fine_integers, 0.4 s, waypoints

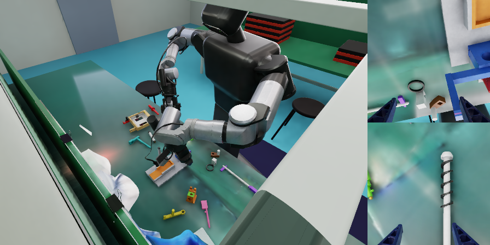R 230 -211 80, 17 50 -85, 85 -51 -13, 53. L 337 122 141, -28 -7 -96, 0 -100 7, 68. Camera 644 618 871, -39 -65 -65, -86 51 0
23034,-21131,8041,-23799,-12810,-5756,5261,33718,12195,14127,30396,-210,-4263,6795

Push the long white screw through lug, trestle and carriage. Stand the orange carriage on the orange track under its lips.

18787,-30584,7266,-26343,-14085,-3630,5220,34915,16718,13272,29991,-4609,-1155,6756
